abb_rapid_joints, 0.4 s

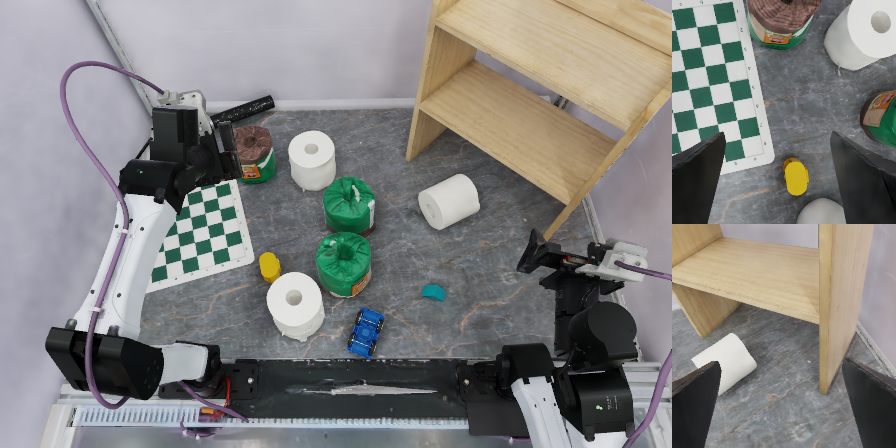R joints 5 5 37 -29 18 5, 173 -337 297, 97 -23 5, -22 -97 -10, 89. L joints -8 75 80 -46 -6 -14, 350 268 267, 76 1 -65, 11 -99 12, 76. Camera -161 11 951, 49 3 -87, 1 -100 -3
T_ROB_R: MoveAbsJ [4.6,4.9,36.9,-28.8,17.9,4.9], vmax, fine, tool0;
T_ROB_R: g_MoveTo 89.4;
T_ROB_L: MoveAbsJ [-7.6,74.8,80.1,-46.3,-6.3,-14.4], vmax, fine, tool0;
T_ROB_L: g_MoveTo 75.8;

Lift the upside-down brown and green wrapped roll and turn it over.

T_ROB_L: MoveAbsJ [-4.4,93.6,97.7,-52.5,-3.6,-10.2], vmax, fine, tool0;
T_ROB_L: g_MoveTo 75.0;
